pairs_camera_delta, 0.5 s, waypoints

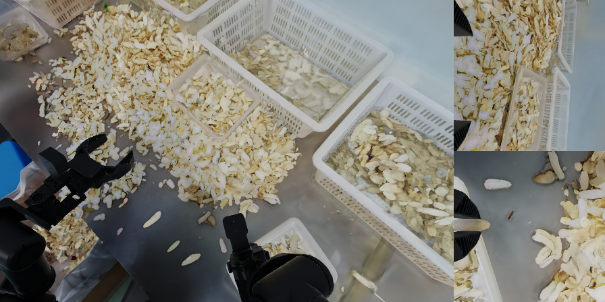R 55 280 693, 3 14 99, 96 -29 1, 15. L -293 -26 694, 49 -65 58, 86 46 -22, 94. Camera 815, 0 -39 -92

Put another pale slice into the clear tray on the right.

R: position x=+3 y=+58 z=-18 rotation rx=-3.3 ry=-5.2 rz=+0.6 grip=-2
